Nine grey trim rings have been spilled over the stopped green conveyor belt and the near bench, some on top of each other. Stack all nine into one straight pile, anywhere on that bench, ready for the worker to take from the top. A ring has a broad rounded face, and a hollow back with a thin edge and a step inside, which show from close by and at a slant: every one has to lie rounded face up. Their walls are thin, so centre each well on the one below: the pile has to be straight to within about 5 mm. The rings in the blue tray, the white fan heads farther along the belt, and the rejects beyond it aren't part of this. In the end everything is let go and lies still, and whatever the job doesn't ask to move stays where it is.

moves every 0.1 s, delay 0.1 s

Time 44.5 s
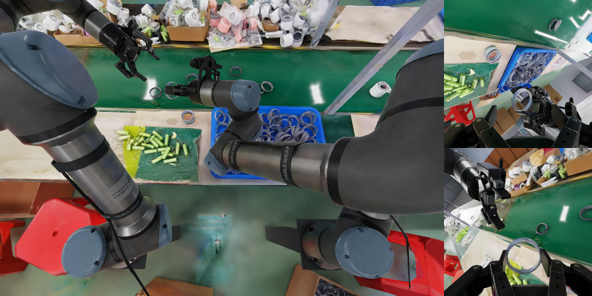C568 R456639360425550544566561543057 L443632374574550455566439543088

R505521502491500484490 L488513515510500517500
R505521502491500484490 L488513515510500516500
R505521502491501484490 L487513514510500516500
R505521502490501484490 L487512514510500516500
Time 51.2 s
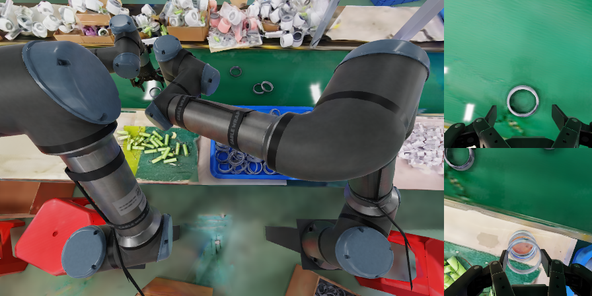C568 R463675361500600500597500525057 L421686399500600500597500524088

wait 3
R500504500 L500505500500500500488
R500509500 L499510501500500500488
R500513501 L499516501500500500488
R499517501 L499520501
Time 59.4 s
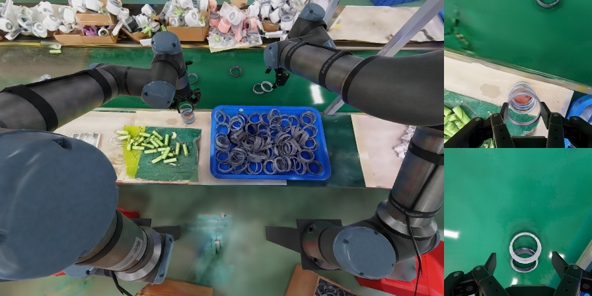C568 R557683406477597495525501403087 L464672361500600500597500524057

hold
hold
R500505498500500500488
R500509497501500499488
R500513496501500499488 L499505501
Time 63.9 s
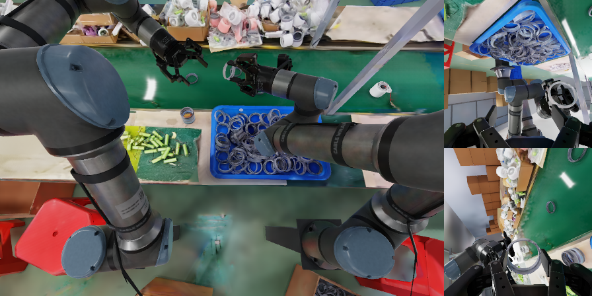C568 R506628372422530554516594470057 L484625362575532442563489577088

R457449465527491516490 L518459504474487481500
R467461473521493513490 L514469504480490485500
R478473482515495509490 L509479503487493490500
R488484489509498505490 L505488503493496495500
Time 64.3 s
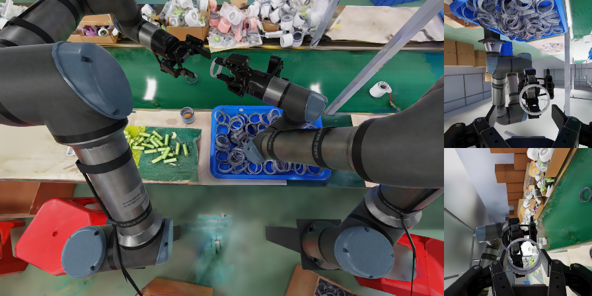C568 R495615363415506552504600494057 L489614362584505447553498584088

R494492495505499503490 L502494502497498497500
R498495497 L501498501
R499497499
R500498499
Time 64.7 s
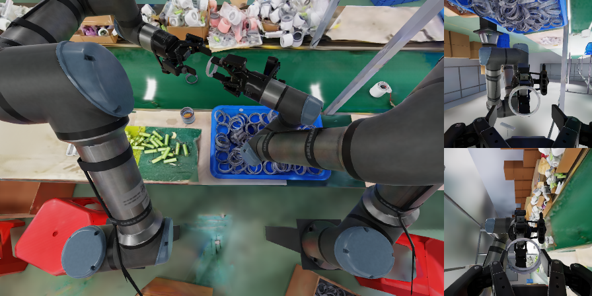C568 R492613362414500551500600500057 L490612363586500449551500586088

hold
hold
hold
hold
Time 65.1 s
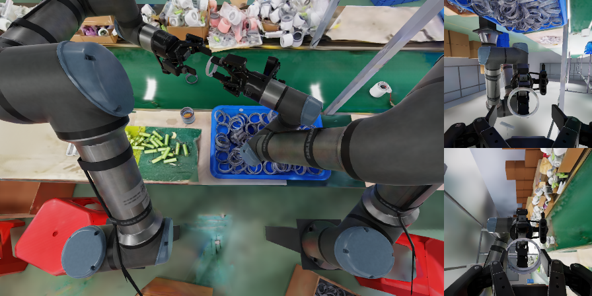C568 R492612361414499551500600501057 L490612363586499449551500586088

hold
hold
hold
hold
hold
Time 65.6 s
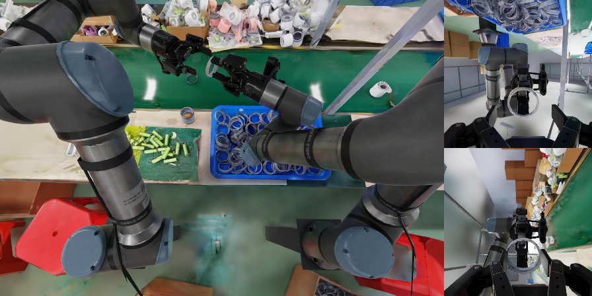C568 R492612361414500551500600500057 L490612363586500449551500586088

L504499497500500500488
L509500495500500500488
L513500493500500500488
L517499491
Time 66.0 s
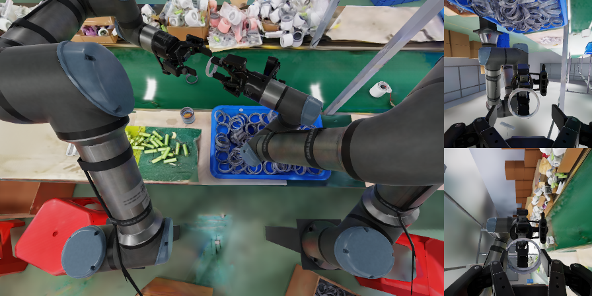C568 R492612361414500551500600500057 L490613363586500449551500586082

L514499493
L511499494
L508499496
L505499497
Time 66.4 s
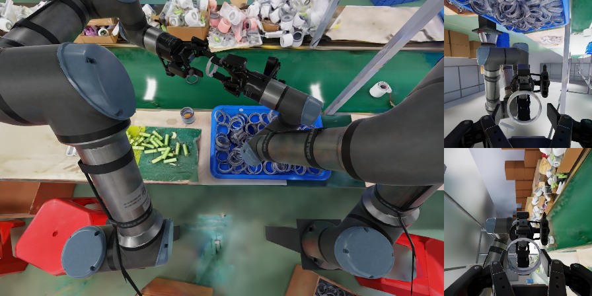C568 R493612361414500551500600500057 L493613361586500449551500586076

L504499498
L503499499
L502499500500500500460
L501499500500500500460
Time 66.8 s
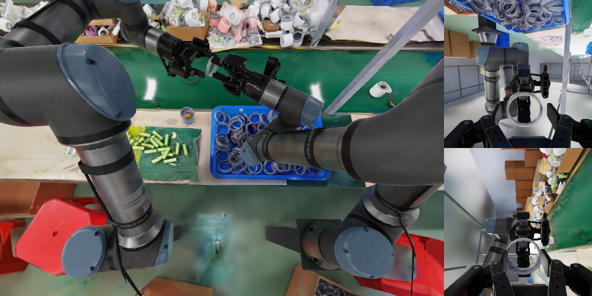C568 R493612361414500551500600500057 L494613360586500449551500586076

L500499500500500500460
hold
L500499501500500500460
L500499500500500500460
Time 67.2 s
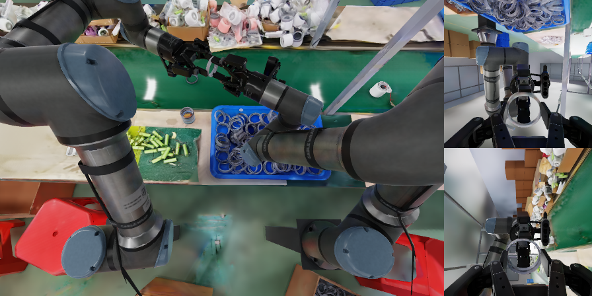C568 R493612361414500551500600500057 L495613360586500449551500586057

R500500501500500500519 L499499500500500500460
R500501501500500500519 L499499500500500500460
R500501500499500500519
R500501500499500500519
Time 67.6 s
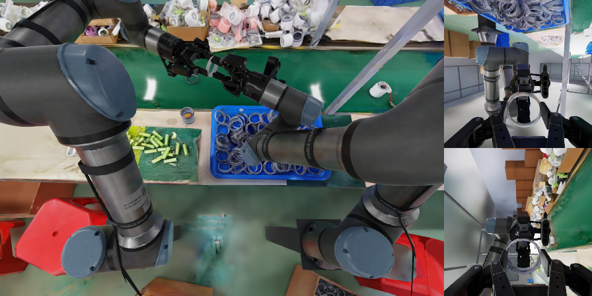C568 R492612361414500551500600501059 L495612360586500449551500586057

R505501497499500500513 L495500503
R509501495 L491500506
R513503499495501494512 L489506505506503505490
R514505503491502488512 L488513504512506510490
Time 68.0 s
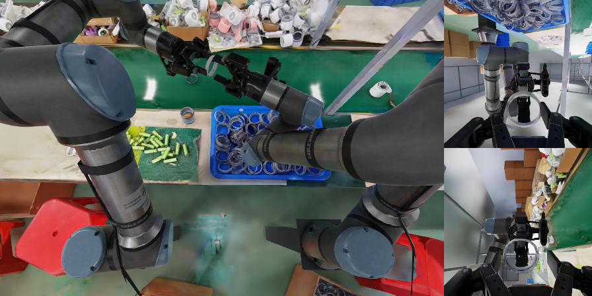C568 R493612361414500551500600499075 L494612361586500449551500586057

R515508508487503482512 L488519502518509514490
R515510511484503478512 L488521501522510517490
R516511513483504477500 L489522500524511518490
R516512514482504476500 L489523500525511519490
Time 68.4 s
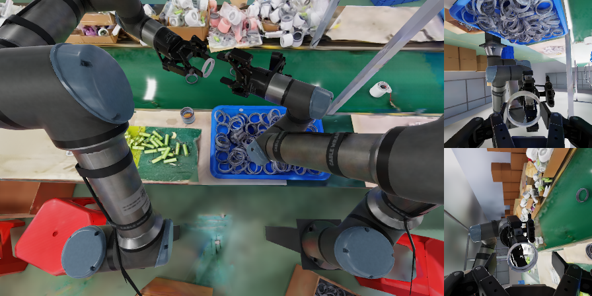C568 R496614363416516552512599490087 L491616361582515444557494582057

R516511514482504476500 L489524500525512519490
R516511514481504475500 L489524500525512519490
R517511514481504475500 L489524501525512519490
R517511514481504475500 L489524501525512520490
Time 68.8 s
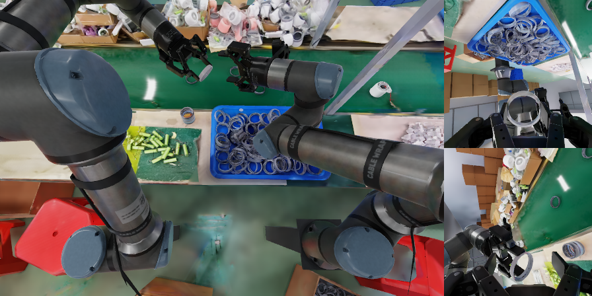C568 R500617366423540550531591474087 L488621361572539442566487574057

R517510513481504475500 L489524501526512520490
R517510513481504475500 L489524501526512520490
R517509513481504475500 L489523501526512519490
R517509513481504475500 L488523501526512519490
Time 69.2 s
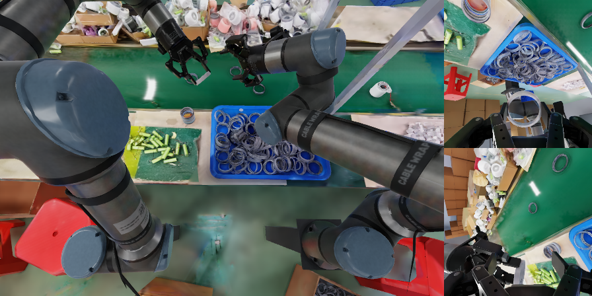C568 R503620370436563544547578458087 L485627361558561446576484564057

R517509513481504475500 L488523501525512519490
R517509513482504476500 L489522501525512519490
R513507510486503481500 L491517501519509515490
R513507510487502482500 L492516501518508514490
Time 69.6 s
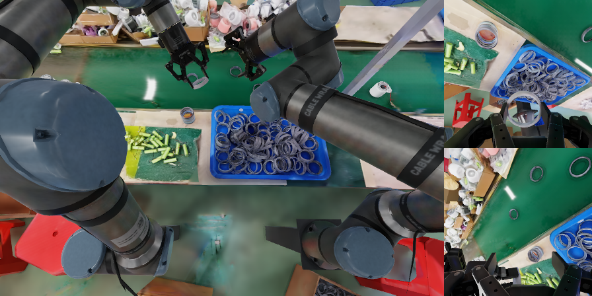C568 R507623373452581535560559446087 L482632361542580456584484552057

R512507509488502483500 L492515501517508513490
R511506509488502485500 L493515501516507512490
R510506509488502485500 L493514501516507512490
R510506508489502486500 L494514501515507511490
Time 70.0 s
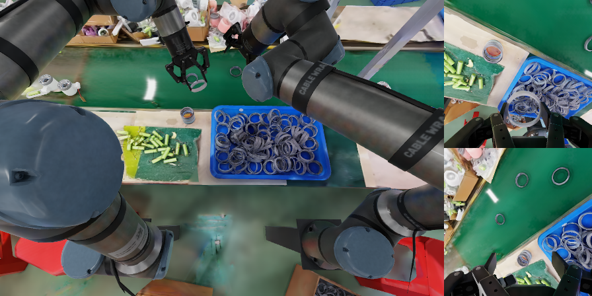C568 R510624375464590526566544439087 L480635362530589466589487544057

R509506508490502486500 L494513501514507511490
R508505507491502487500 L495512500512506509490
R508505507491502488500 L495511500511506509490
R507504506492502489500 L495510500511505508490
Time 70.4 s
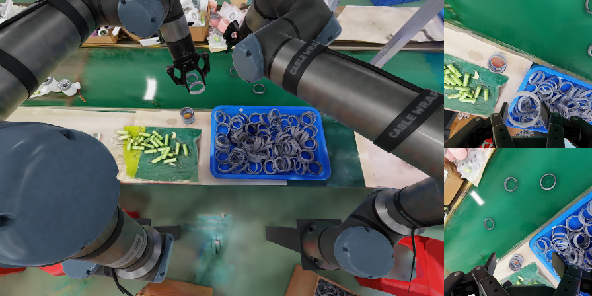C568 R512626377475595518569531434087 L479638362520595476592490538057

R506504505493502490500 L496509500510505507490
R505504505493501491500 L496508500509504507490
R505503504494501492500 L497508500508504506490
R504503504494501493500 L497507500507504506490
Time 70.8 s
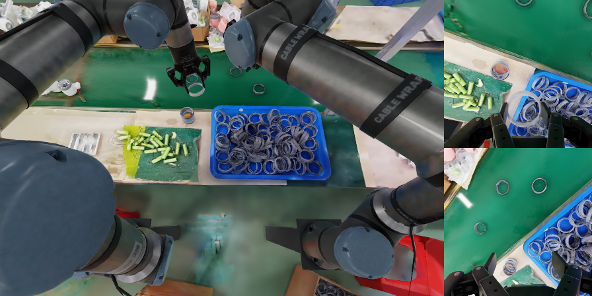C568 R514627378484598512570520432087 L478640362513598484594493533057

R503502503495501494500 L498506500506503505490
R503502503496501495500 L498506500505503504490
R503502503496501495500 L498505500505502504490
R503502503497501495500 L498505500505502504490
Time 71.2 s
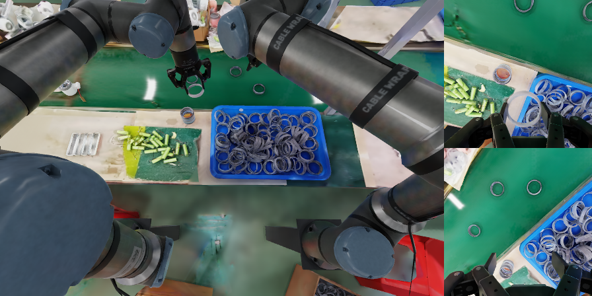C568 R515627379489599508570514430087 L477642362509599489595495530057

R503502503497501495500 L498505500505502504490
R503502503497501495500 L498505500505502503490
R503502503497500496500 L498505500505503503490
R503502503496500496500 L498505500504503503490
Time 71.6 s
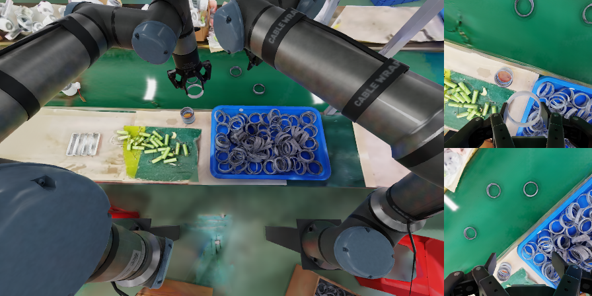C568 R516628380493600506570509429087 L476642362505600493596497528057

R503502503496500496500 L498505500504503503490
R503502503496500495500 L498505500504503504490
R503502503497501495500 L498505499505502504490
R503502503497501495500 L499505499505502504490
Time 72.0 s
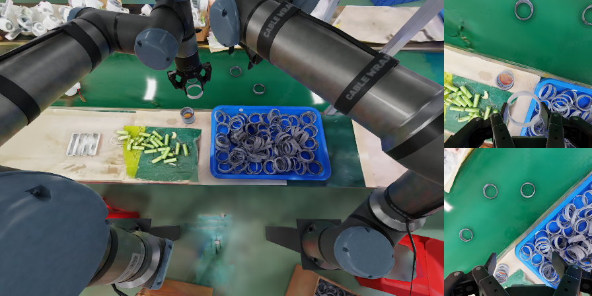C568 R516628380496600502570504429087 L476643362503600496596498526057

R502502502498501497500 L499504499504502503490
R501501502 L500504500502501502490
L500503500
L500502500
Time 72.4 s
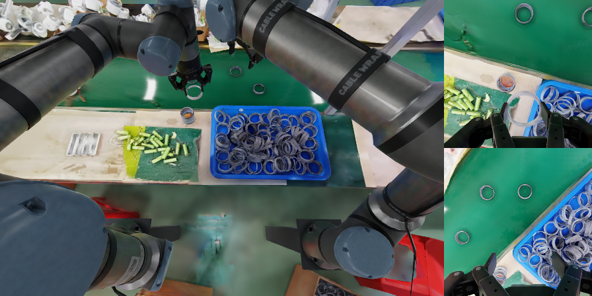C568 R517629381499600500570501428087 L476644362500600500597500525057

L500502500
L500502500
L500502500
L500502500
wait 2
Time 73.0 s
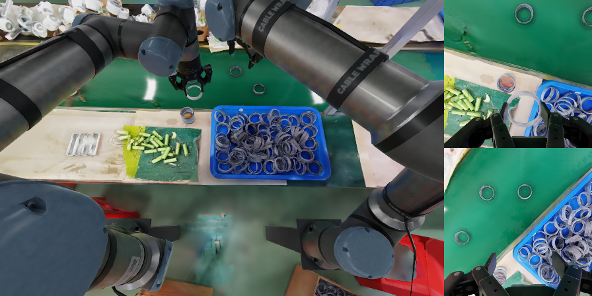C568 R517629381500600500570500428087 L476644362500600500597500525057

L493517501
L476551502
L460584499
L455591496
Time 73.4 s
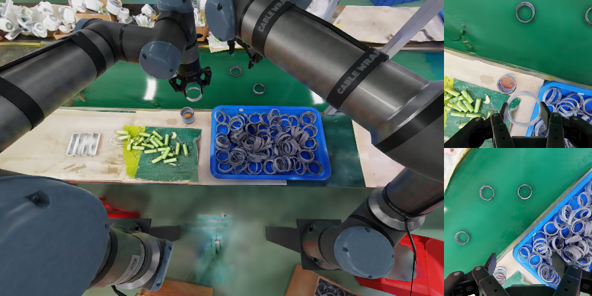C568 R517629381500600500570500428087 L474649363500600500597500525057

L463573495
L475548495
L486526496
L493512498
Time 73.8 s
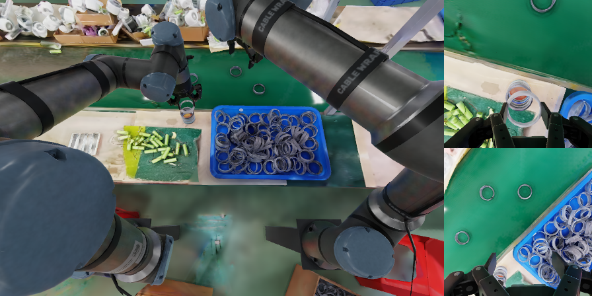C568 R517629381500600500570500428087 L465668362500600500597500525057

L497504499
hold
L502496501
L503495501
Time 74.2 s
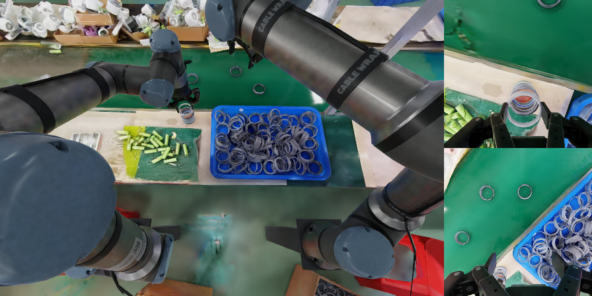C568 R517629381500600500570500428087 L463671361500600500597500525057

L503495501
L503495501
L502496501
L501497501
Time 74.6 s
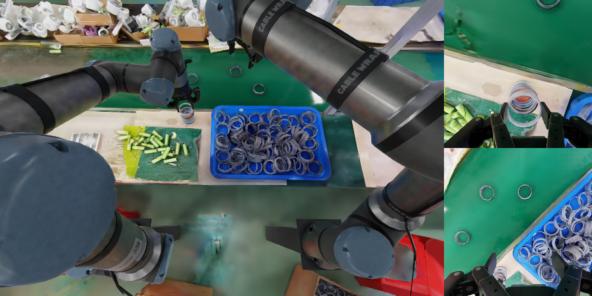C568 R517629381500600500570500428087 L463670361500600499597501525057

hold
hold
hold
hold
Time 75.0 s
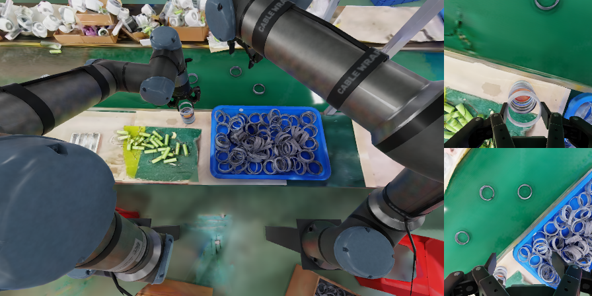C568 R517629381500600500570500428087 L464669362500600500597500525057

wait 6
R498505506
R495517524
R490538550
R488564578
R489590601
R493577584
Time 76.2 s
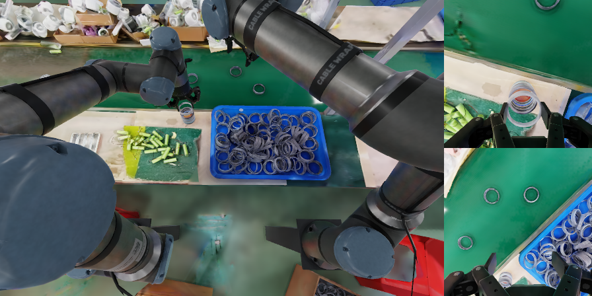C568 R515636391500600500570500428087 L464669362500600500597500525057

R498594591
R505606591
R506587572
R511595571
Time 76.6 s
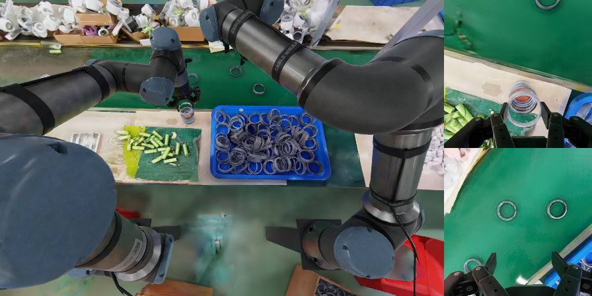C568 R514657413500600500570500428087 L464670361500600500597500525057

R514591562
R513578551
R511558536
R507537522
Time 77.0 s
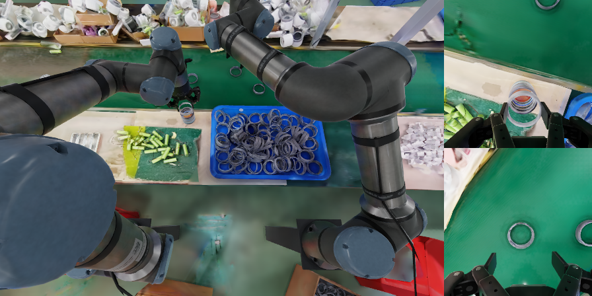C568 R517678428500600500570500428087 L464670361500600500597500525057

R504521511
R502511506
R501506503
R501503501
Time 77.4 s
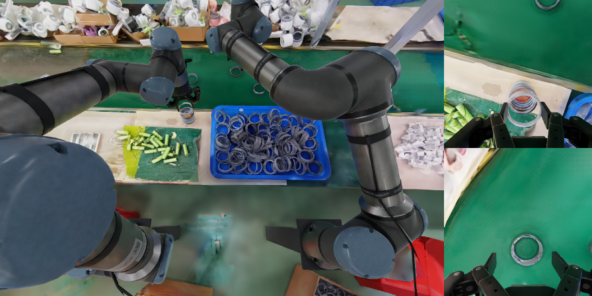C568 R518685432500600500570500428087 L464670361500600500597500525057

hold
hold
hold
hold
hold
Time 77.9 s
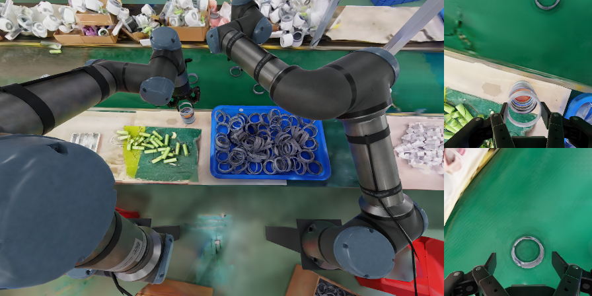C568 R518686433500600500570500428087 L464670361500600500597500525057

R500498499
R499497500
R499498500
hold
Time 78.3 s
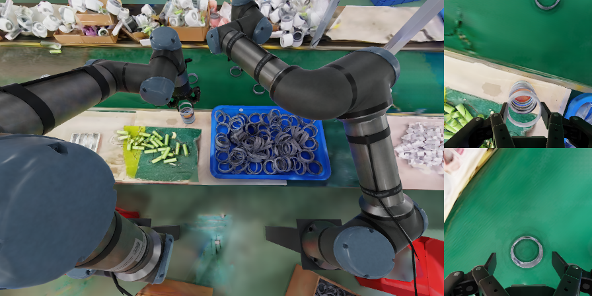C568 R518686432500600500570500428087 L464670361500600500597500525057

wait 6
R501502498
R502503495
R502508494500500500488 L500505500
R502512494500500500488 L500510500
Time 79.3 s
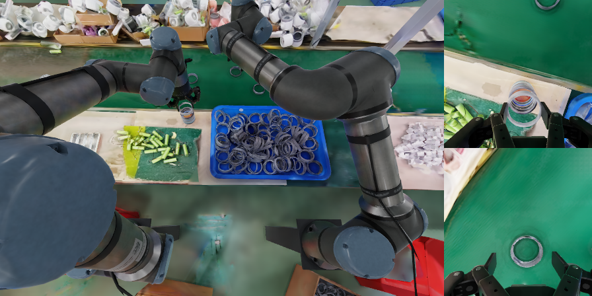C568 R518686432500600500570500428087 L464669362500600500597500525057

R502515495500500500488 L500515500
R501517497 L500519500
R501515498 L500516500
R501512499 L500513500
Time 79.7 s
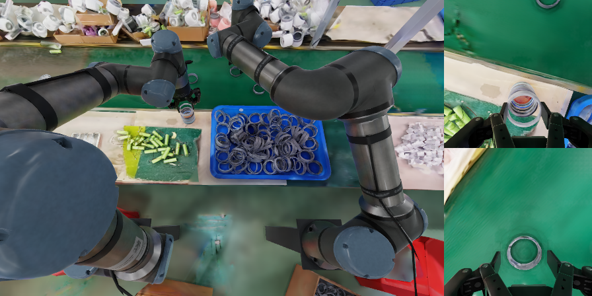C568 R518688431500600500570500428075 L464672362500600500597500525057

R501511499 L500509499
R501508499 L500506499
R501506499 L500504499
R501505499 L500503499
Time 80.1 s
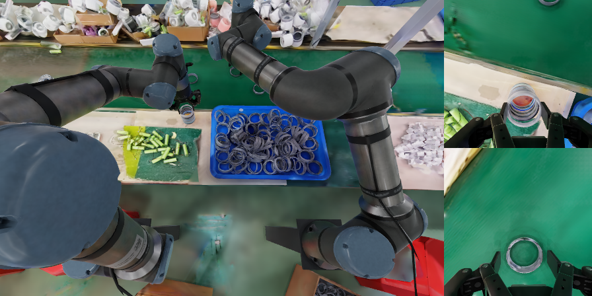C568 R518690431499600500570501428075 L464674362500600500597500525057

R501504499500500499460 L500502499500500500519
R500503499500500499460 L500501499500500500519
R500502500500500500460 L500501500500500500519
L500500500500500500519
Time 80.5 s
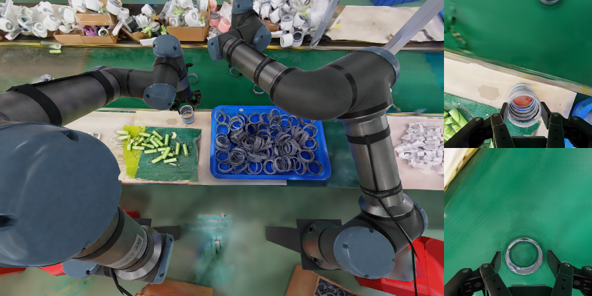C568 R519691430500600500570500428075 L464675362500600500597500525057

R500499500500500500460 L500499500500500500513
R500499500500500500460
R500487500500500500460 L500486500500500500512
R500474500500500500460 L500474500500500500512
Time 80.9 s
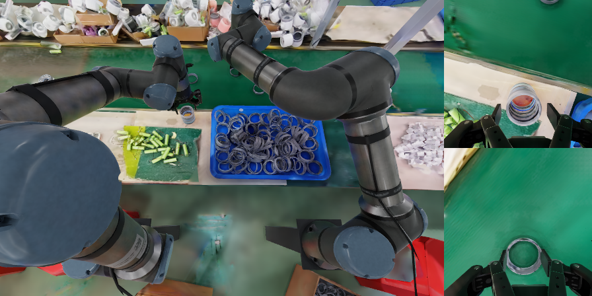C568 R519691430500600500570500428057 L464675362500600500597500525076

R495463494504499506490 L500465502494497495512
R490452490509498512490 L501460504488494490512
R482448481514497518490 L502459506483491486500
R476447474517496521490 L503458509479489483500
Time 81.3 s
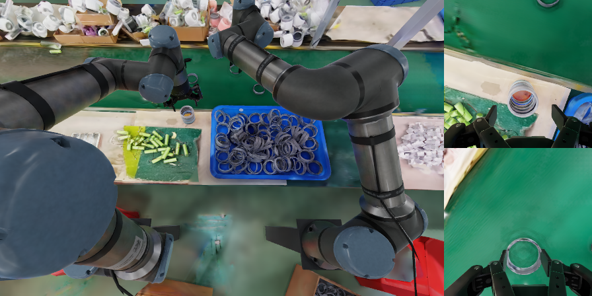C568 R518685429496600503570504429057 L464669362503600495596498526087

R472446468518496523490 L504459510477489482500
R469445464519495524490 L504459511475488481500
R468445462519495525490 L504459511475488481500
R467445461520495525490 L504459512475488481500
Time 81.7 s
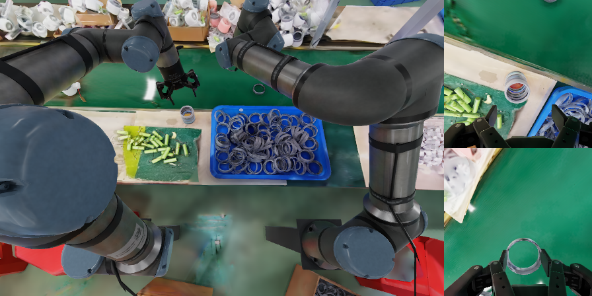C568 R511673423478596517569527433057 L465659364518596478593491536088

R467445461520496525490 L504459512475487481500
R467445460520496525490 L504459512475487481500
R467445460520496525490 L504459513475487480500
R467445460519496525490 L504459513475487480500
